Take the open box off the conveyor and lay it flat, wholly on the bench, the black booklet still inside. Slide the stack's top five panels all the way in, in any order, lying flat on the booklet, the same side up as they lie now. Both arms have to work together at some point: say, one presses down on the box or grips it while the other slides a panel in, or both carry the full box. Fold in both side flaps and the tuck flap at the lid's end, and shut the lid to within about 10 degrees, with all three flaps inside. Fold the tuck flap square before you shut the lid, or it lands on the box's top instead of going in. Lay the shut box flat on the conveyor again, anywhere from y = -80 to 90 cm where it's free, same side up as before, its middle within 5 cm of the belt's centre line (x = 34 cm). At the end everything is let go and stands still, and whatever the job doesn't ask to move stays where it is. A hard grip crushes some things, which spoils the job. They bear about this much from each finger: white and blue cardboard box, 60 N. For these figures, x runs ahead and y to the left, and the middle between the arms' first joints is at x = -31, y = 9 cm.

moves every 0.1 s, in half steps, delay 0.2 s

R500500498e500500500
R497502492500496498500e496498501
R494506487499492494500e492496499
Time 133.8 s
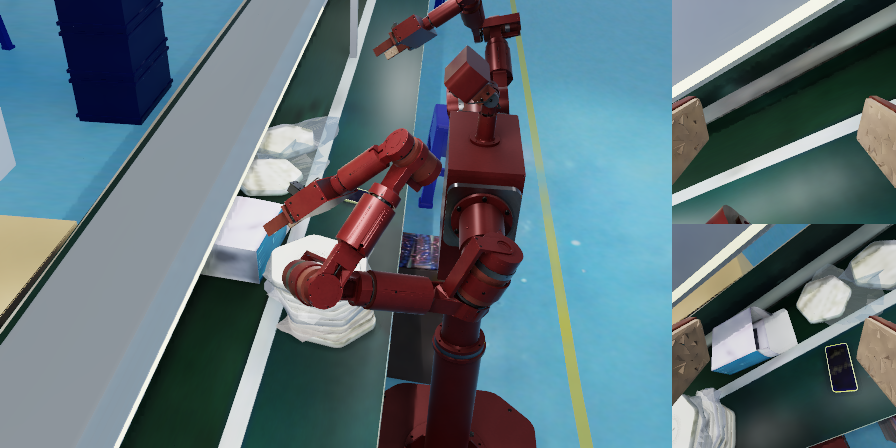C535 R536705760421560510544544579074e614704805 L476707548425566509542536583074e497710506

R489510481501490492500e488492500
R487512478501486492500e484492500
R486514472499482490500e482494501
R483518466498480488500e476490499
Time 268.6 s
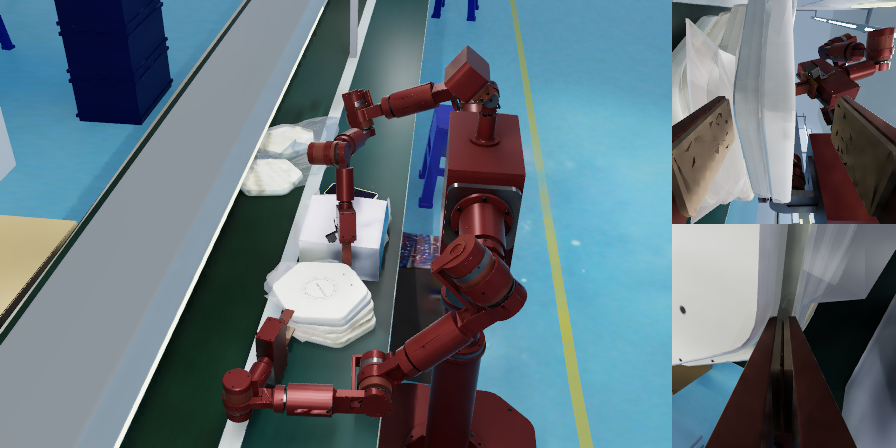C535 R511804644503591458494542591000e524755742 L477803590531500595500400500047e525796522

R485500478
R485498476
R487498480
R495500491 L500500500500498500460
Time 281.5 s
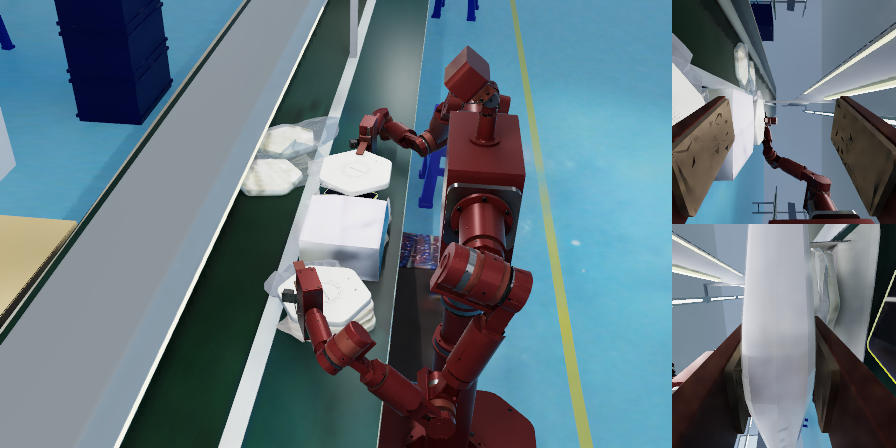C535 R522797774472505404501600505020e575788781 L483768592475499597500400499047e559810520

hold
R501506496 L503506510496502499460
R501510494 L507512521490506499460
R501510492500502500490 L507512523490506499480
R499510492 L507510523490504499493
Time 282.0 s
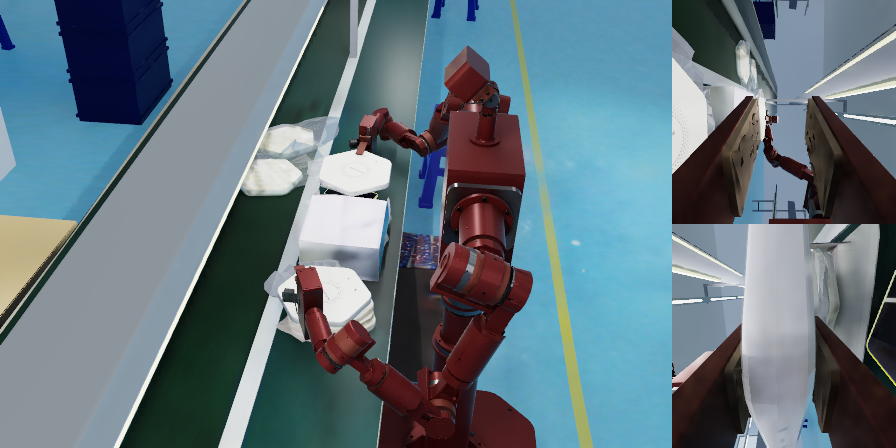C535 R522797774471505404501600505020e575789781 L483769593476501597499400501014e558810520

R501512492e523506503 L507512523490504499500
R501512492e527504504 L507512523490504499500
R501512494 L507510519492504501500
R498506486 L507510519492504501500
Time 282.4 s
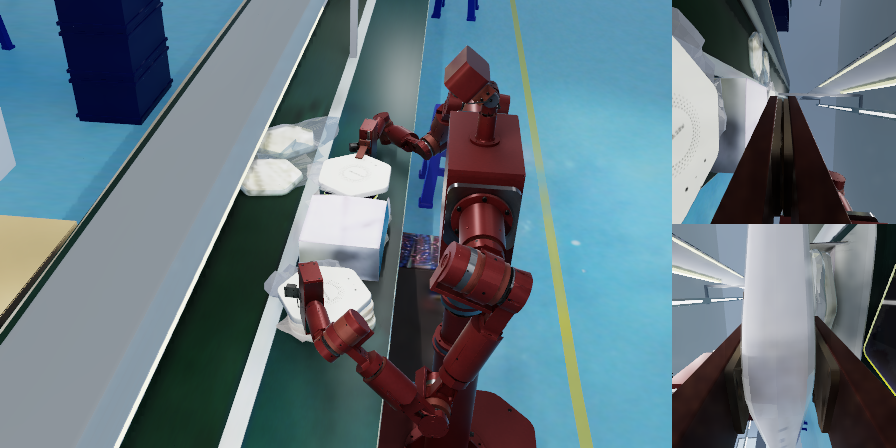C535 R522800772471504405500600505020e577791780 L485772598480509598499400509000e555809520

R497500476 L509512523490504499500
R498500472 L507512523490504499500
R498500472e526518486 L507512523490504499500
R496500474e529516490 L507510523490506499500
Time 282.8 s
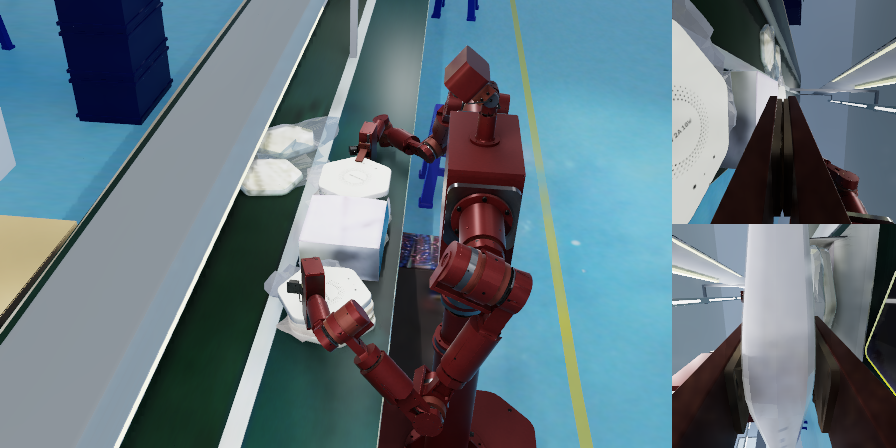C535 R522800769471505404501600505020e579793778 L487775603483516597499401516000e552809521

R496500474 L507510523490506499500
R497500476 L507508519492504501500
R499502476 L507510521492504499500
R498502474 L507512523492504499500
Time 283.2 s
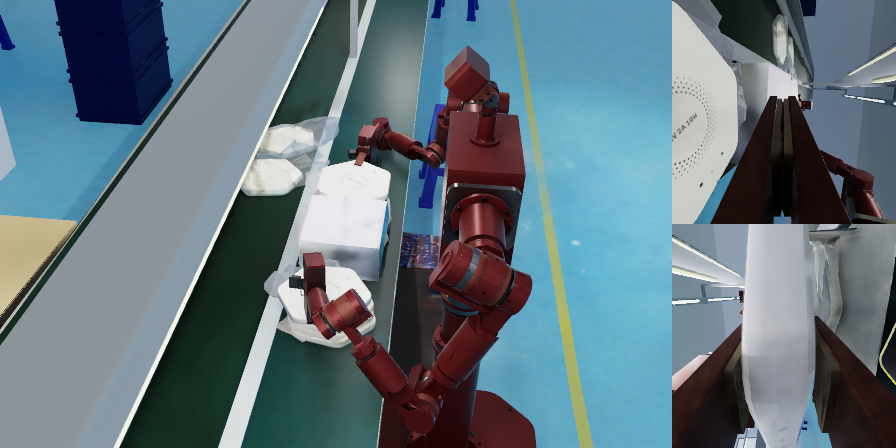C535 R521800763471505404501600505020e583796775 L488777608487524596500403524000e548807521

R496502474e520514487 L507512523490504501500
R496500474e521512489 L507512523490504499500
R498502472498502498490 L507512523490504499500
R496502472 L507512523490504499500
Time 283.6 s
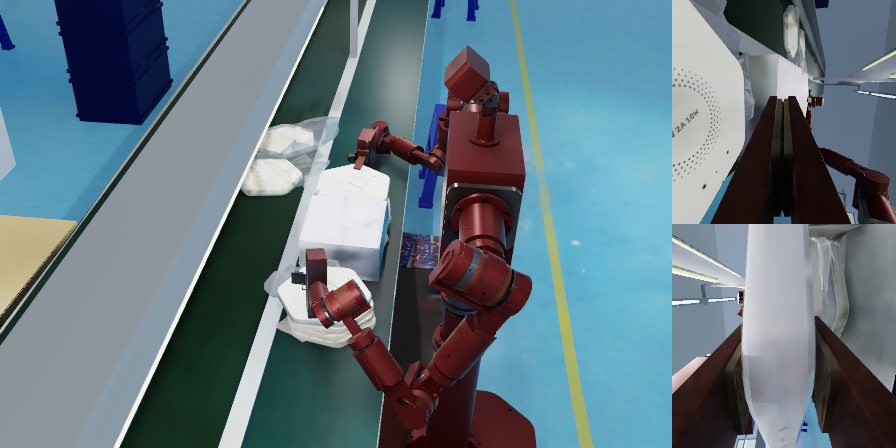C535 R520800758471505405500600505020e585799771 L490780613490531595500405531000e545806523

R497502476 L507508519492504499500
R497500476 L507508519492504499500
R496500474 L507512523490504499500
R496502474 L507512523490504499500
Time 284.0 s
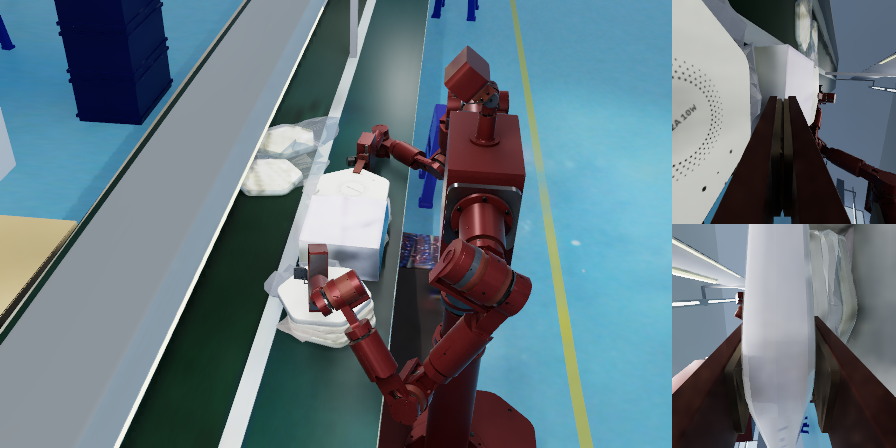C535 R520801752470504405501600504020e587802767 L492782617493537593501407537000e541805526

R496502474 L507510523492506499500
R496500472 L507510523490506501500
R498500472 L509512523490504501500
R499502478 L507510521492504499500
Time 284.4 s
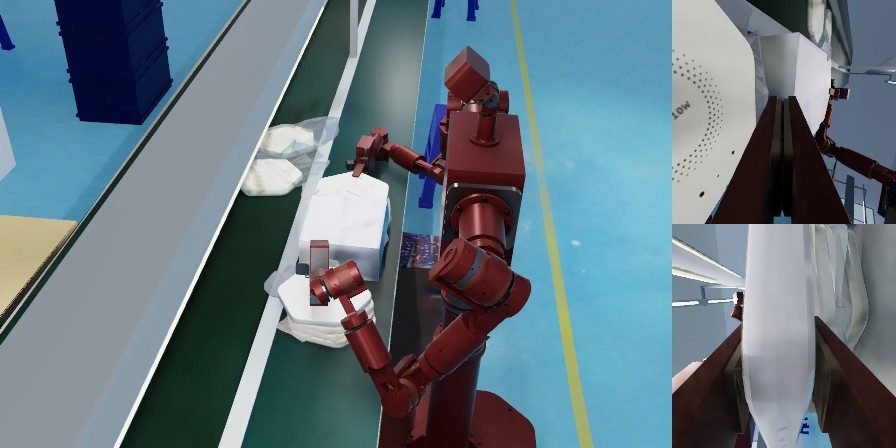C535 R519801746470504405501600504020e588804763 L493785622496544590502410544000e538803529

R497502478 L507510521492504499500
R496502474 L507510521490504499500
R496502472498500500490 L507510523490504499500
R496500472 L507510523492504499500e488494530
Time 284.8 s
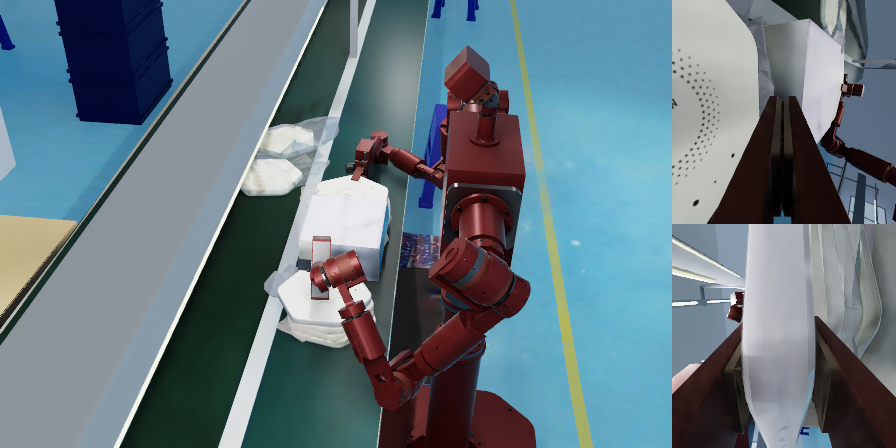C535 R518801741470504405500600504020e588806760 L495787627499550586503414550000e534802532

R496500472 L507512523492504499500e490492530
R496502472 L510512525490506499500
R497502476 L507508519490504499500
R499500490498500500521 L505508520492504501500
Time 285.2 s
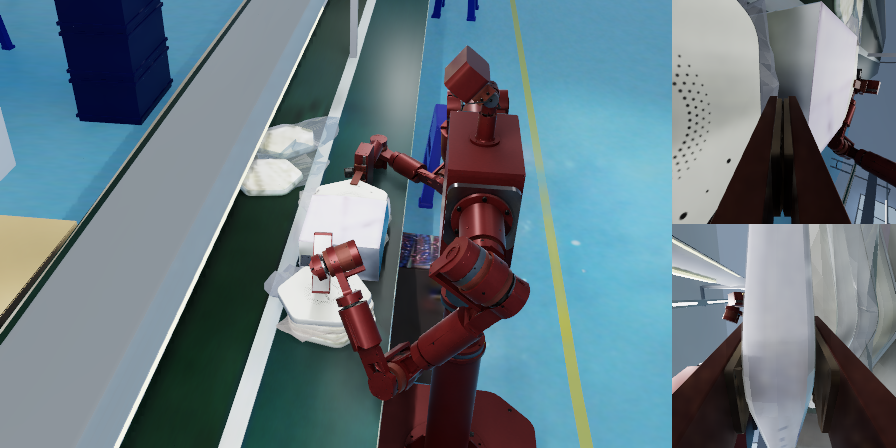C535 R517801735470503405500600503020e589808755 L497790632503556582504418556000e531800538

R500500498498500500521 L507512523492504501500
R500500500500500500509 L507512523490504499500
L507510523490504499500
L507510523492504499500
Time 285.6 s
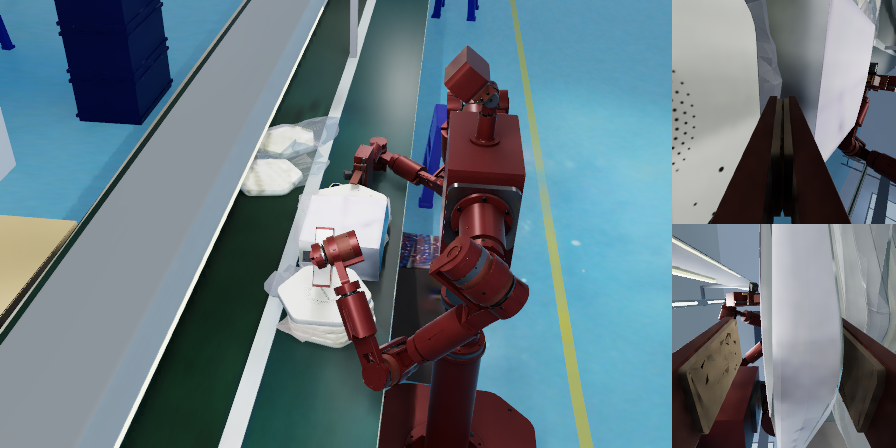C535 R517801733470503405500600503040e589809753 L498792637505562578506422562000e528798542

L507512523492506499500e477480505
L507510521492504499500e474478502
R501500510 L507512521494502501500
R503500520 L505518520
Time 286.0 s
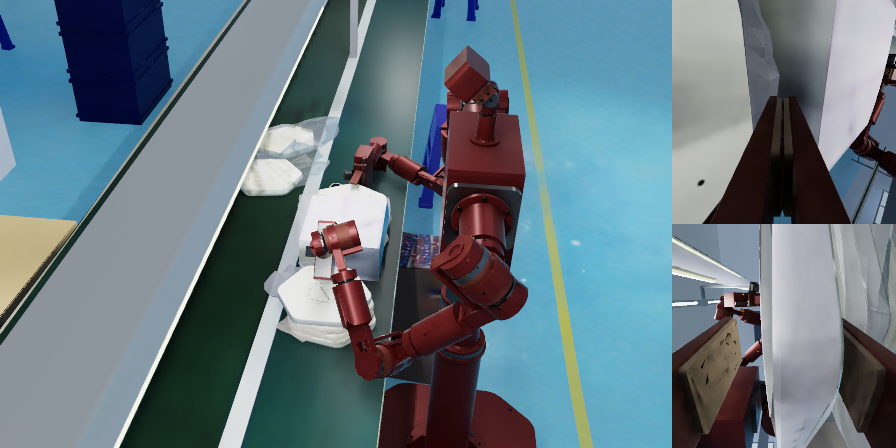C535 R517801733470503405500600503040e589809754 L501795642509567574508426567000e524794545

R503500524502500498500 L504520518498502500500
R503502524 L502520518e492494499
R504500526 L503518520e490492497
R504500526 L505518520498502500500
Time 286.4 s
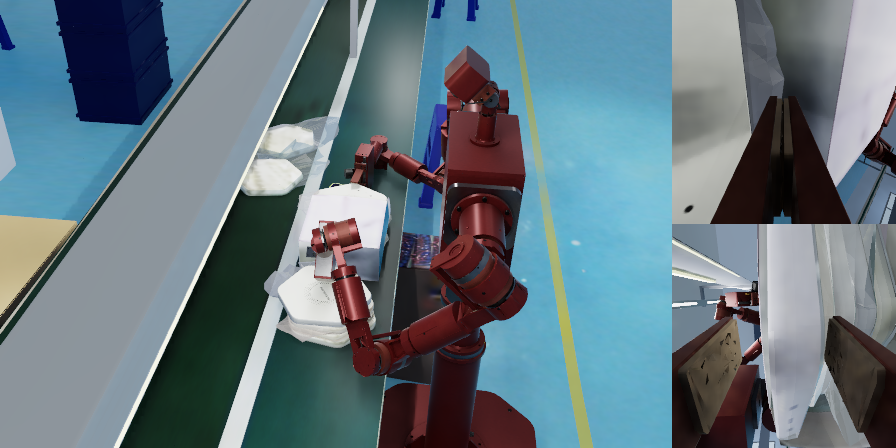C535 R518802736470504405502600503040e589808756 L501799646509569571509428569000e523793547

R503500524502500498500 L502520518
R503500520 L502516516498500500500
R500504514506504485460 L503506508
R499506510512508470460 Le486490490
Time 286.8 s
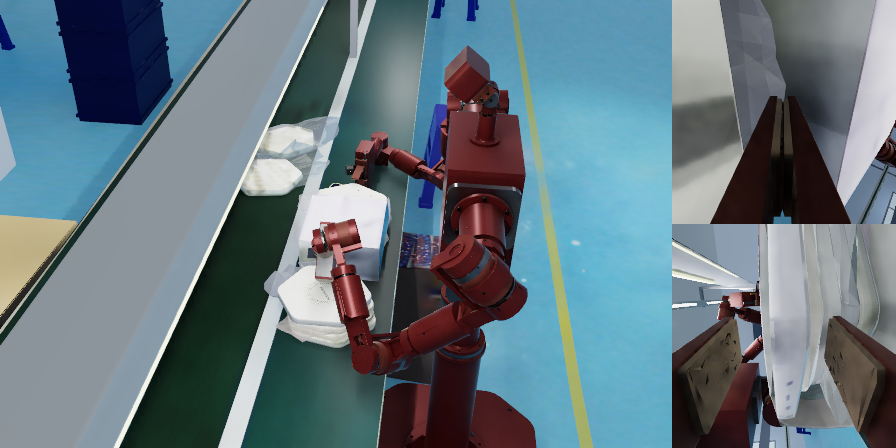C535 R519802742470505405503600504040e589806760 L502803650509570570509429570000e523793547

R499506506514508470486 Le484488486
R499508506514508470500
R499508506514508468500
R499508504514508468500
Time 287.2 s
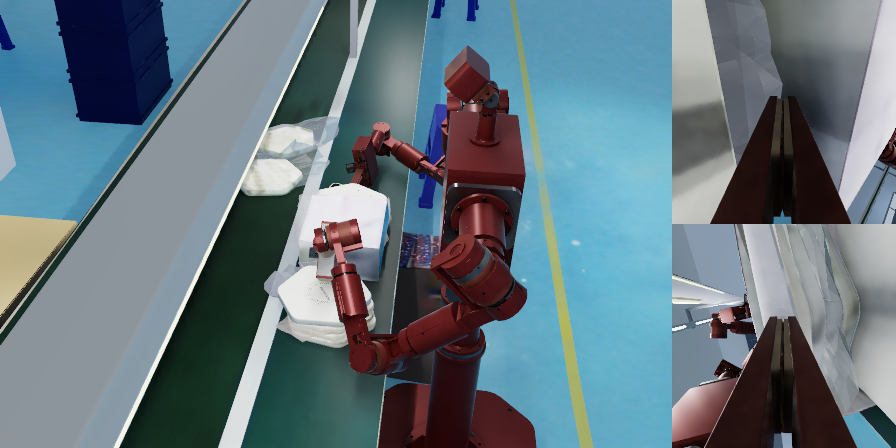C535 R518803744467518407523597511000e591805763 L502803651509571570509429570000e521792546

R499508504514508468500
R501508506514508470500 Le488492490
R501508506514508470500 Le486490490
R499508506516508468500
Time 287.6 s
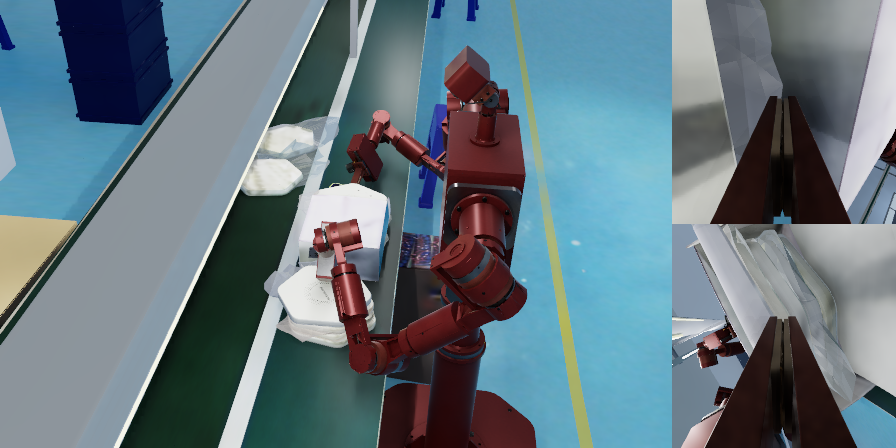C535 R518804745468535412547586518000e592803767 L502803651509571570509429570000e521792546

R499508506516508469500
R499508506514510470500
R501510504514510470500
R501510504516510471500
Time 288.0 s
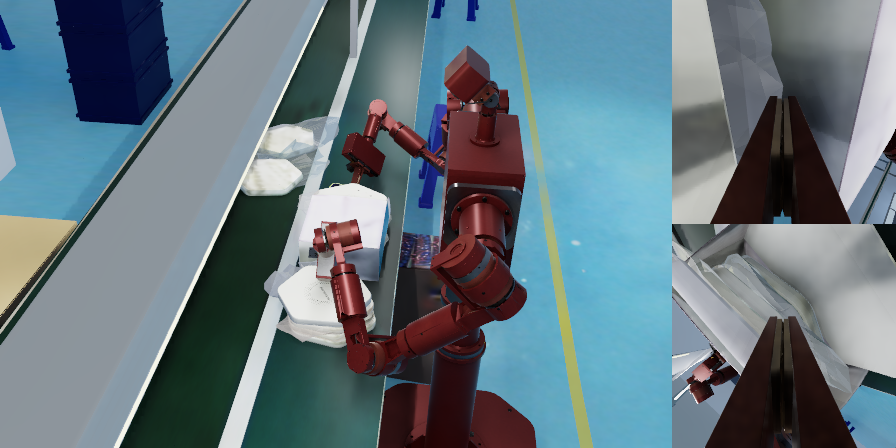C535 R518806746473552419568570522000e591800771 L502803651509571570509429570000e520791545

R499510504518512471500
R499510504518514473500 Le491492493
R501512504519514475500 Le489492491
R501514504521514475500
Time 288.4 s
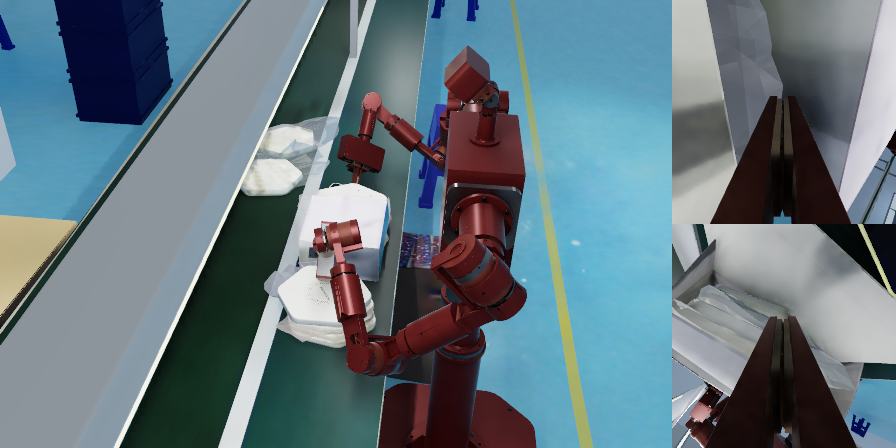C535 R518809747480567429584549522000e588797775 L502803651509571570509429570000e520791545

R498514502521516477500
R500514502521518477500
R500516502524518481500
R498516502524518483500
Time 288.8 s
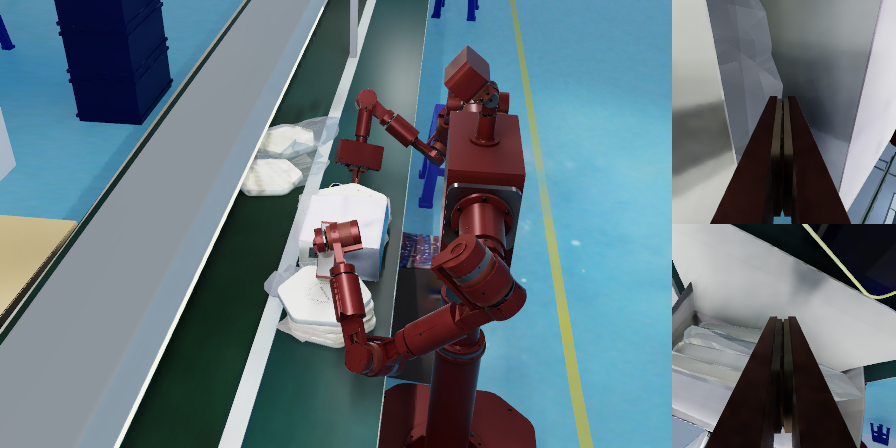C535 R518812748486580442594528516000e585795777 L502803651509571570509429570000e519790544

R500518500524520485500
R500518500526520486500
R500518502528518486500
R500518500526518486500
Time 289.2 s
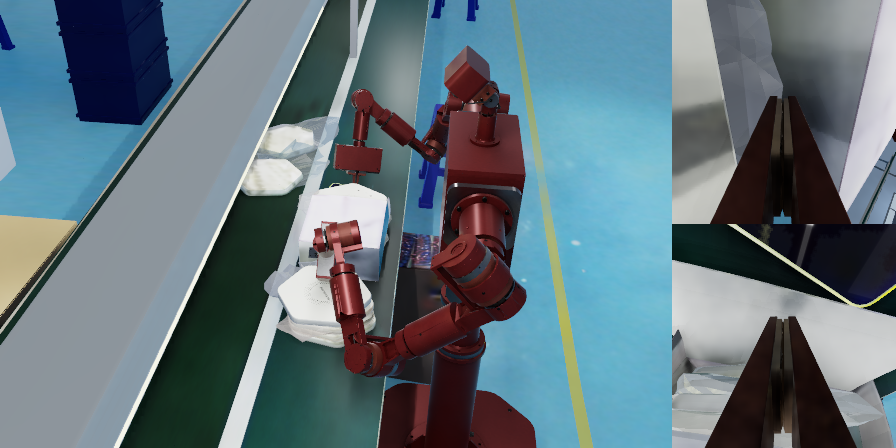C535 R518816748490591461599513505000e581793777 L502803651509571570509429570000e519790544

R500518500526520486500
R500518500527520488500
R498512488515512494500
R497506476506504497500 Le491494495
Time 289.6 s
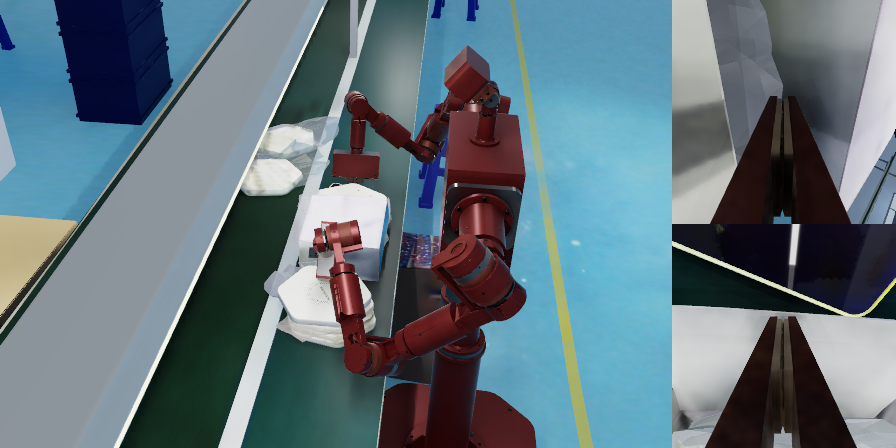C535 R518820749496598481600502491000e575792775 L502803651509571570509429570000e519790544

R494504473e488494498 Le491492495
R496504472502502498500e488492502
R497504476504502497500
R496504474
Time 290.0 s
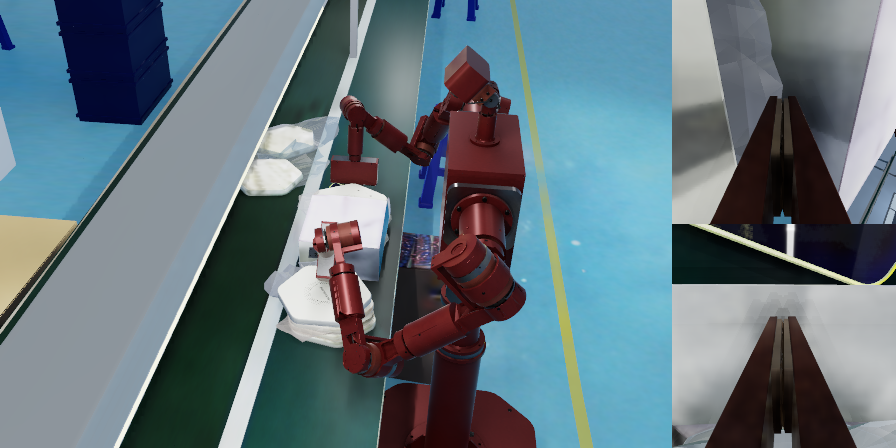C535 R518821744498599487599500487000e572793773 L502803651509571570509429570000e518789543

R498502484
R498502484
R497502476e490494499
R496500472e488494500
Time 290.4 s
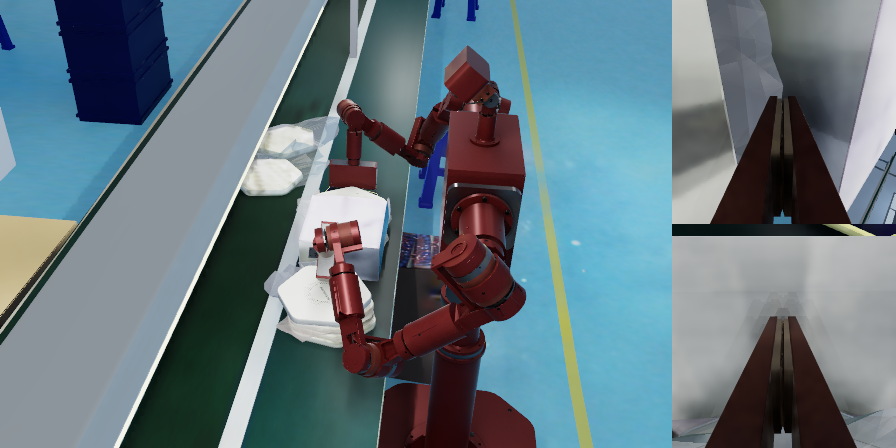C535 R517822739499599488599500486000e570793771 L502804651509571570509429570000e518789543

R496500472
R496500472
R496500472
R496502472
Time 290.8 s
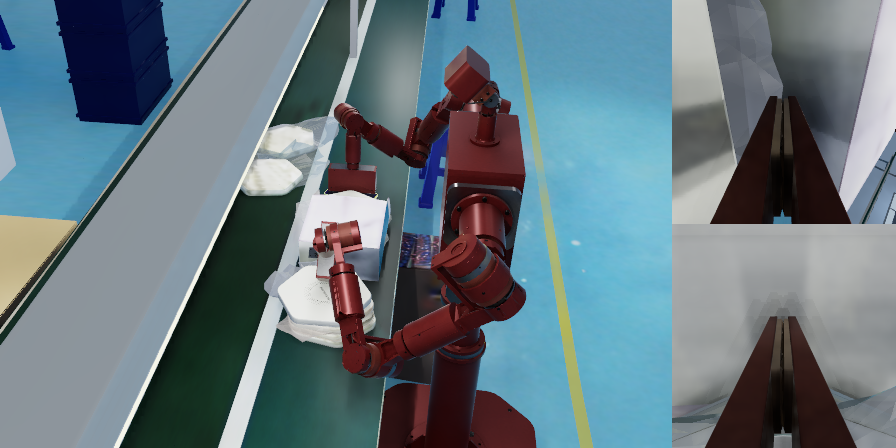C535 R516822734499599488599500486000e567793769 L502803651509571570509429570000e518789543

R497502476e490494497
R497500476e488492500
R497500476
R496500474
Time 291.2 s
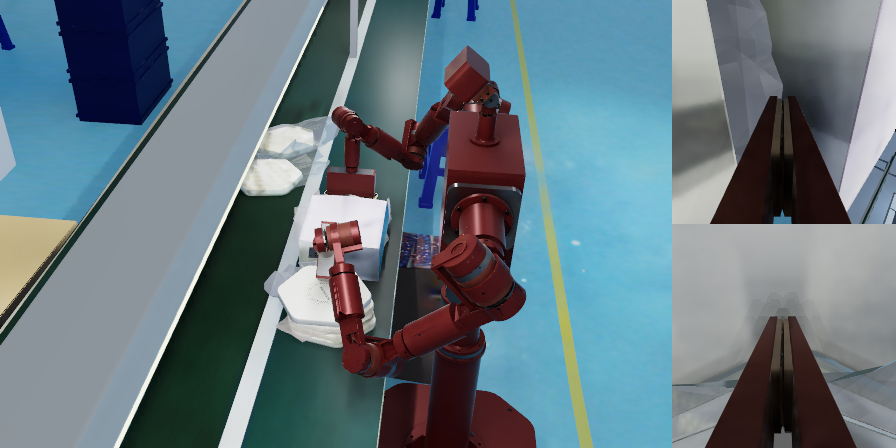C535 R515822728498599488599500486000e565793766 L502803651509571570509429570000e518789543

R497500476
R497500480
R498500482e490492501
R498500484e490490503
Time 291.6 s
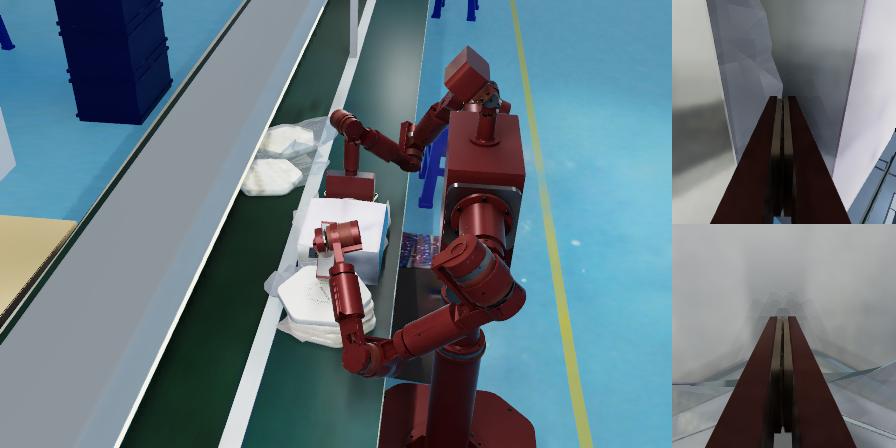C535 R514822724498599489599501486000e563793764 L502803651509571570509429570000e518789543

R496498486
R498500486
R498500486
R498500488
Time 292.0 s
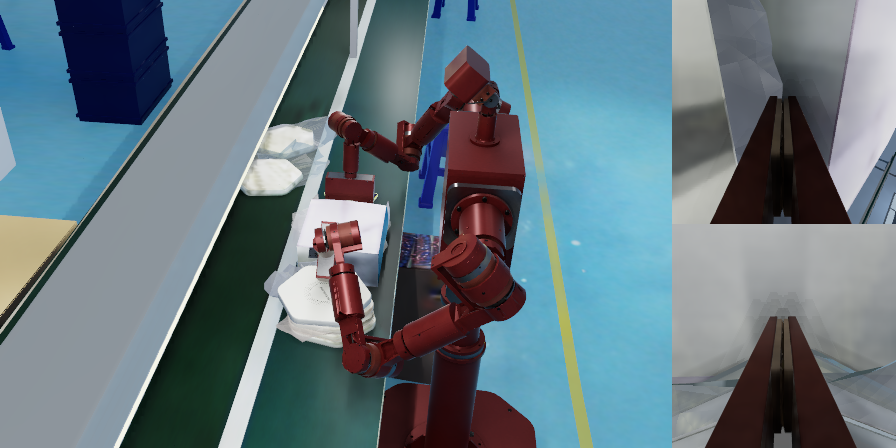C535 R514822721498599489599501487000e561792763 L502803651509571570509429570000e518789543

R498500488e492492503
R499500490e493490507
R497498490
R497500492
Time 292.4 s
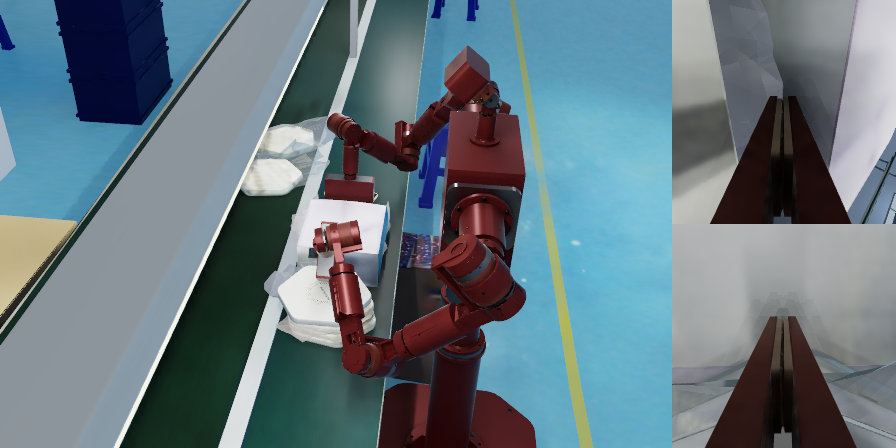C535 R514822718498599489599501486000e560792763 L502804651509571570509429570000e518789543

R499500494
R499500494
R499500492
R499500492e493490509
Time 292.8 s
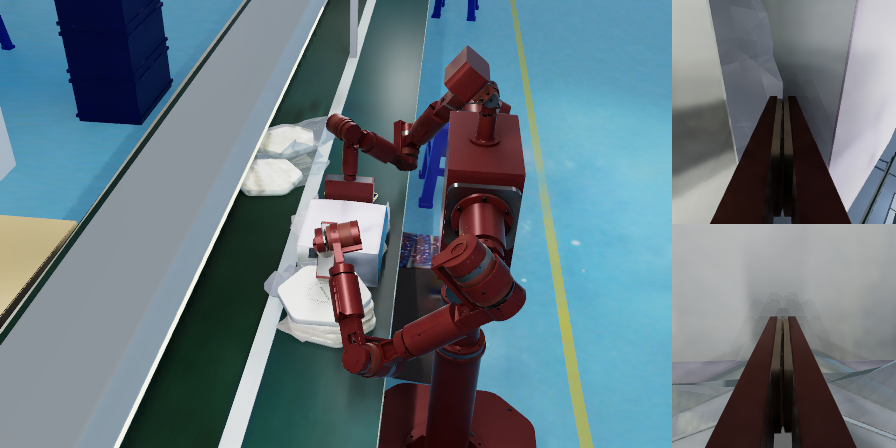C535 R513822717498599489599501487000e559791763 L502804651509571570509429570000e518789543

R499500492e493488511
R497498494
R499500494
R499500494
